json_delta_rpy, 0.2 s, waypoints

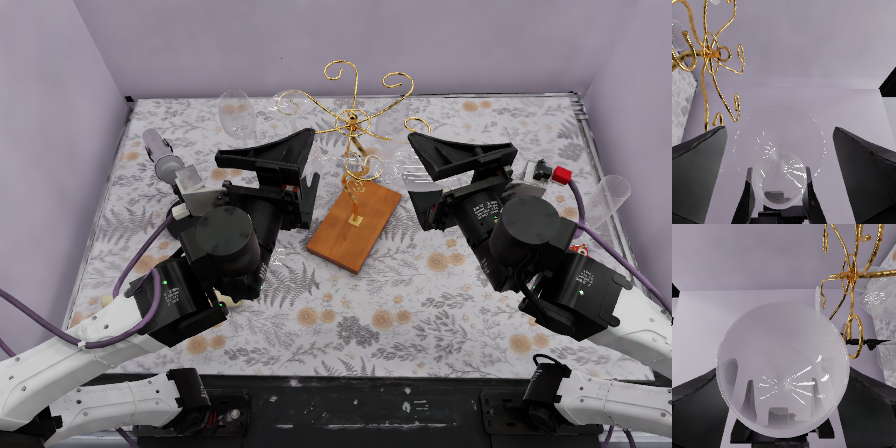R 240 -68 417, 95 32 0, -1 1 -100, 76. L 242 79 419, 98 -20 0, 0 2 100, 89. Camera -169 26 934, 52 2 -86, 0 -100 -3

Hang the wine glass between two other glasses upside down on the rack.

{"right": {"position": {"x": 0.1, "y": 0.1, "z": 0.1}, "rotation": {"roll": 0.1, "pitch": 0.0, "yaw": 0.0}, "grip": 0.68}, "left": {"position": {"x": 1.0, "y": 0.3, "z": -0.1}, "rotation": {"roll": 0.2, "pitch": -0.2, "yaw": 0.2}, "grip": 1.00}}
